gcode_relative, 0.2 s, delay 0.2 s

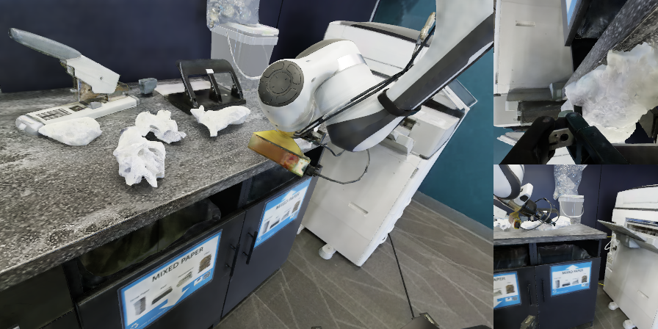R 641 43 72, 65 -52 -55, 66 74 8, 55. Camera 36 367 367, 81 -26 -53, -19 -96 18

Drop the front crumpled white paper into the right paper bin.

G91 G1 X-13.2 Y-17.0 Z-21.0 A-3.2 B-0.2 C2.9 S16.7
